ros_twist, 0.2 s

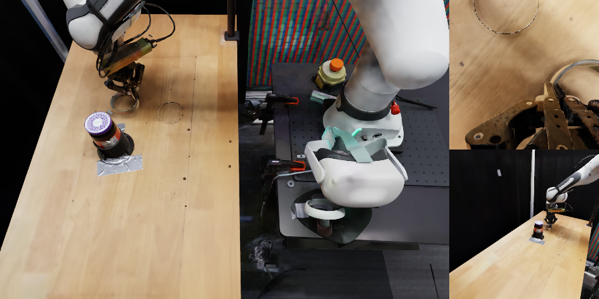R 639 -66 27, -20 21 -96, 72 70 0, 4. Camera 320 480 745, 3 -46 -89, -100 -7 0

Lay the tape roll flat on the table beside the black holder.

twist: {linear: {x: 0.000, y: 0.000, z: 0.000}, angular: {x: 0.00, y: 0.00, z: 0.00}}
gripper: {position: 0.000}
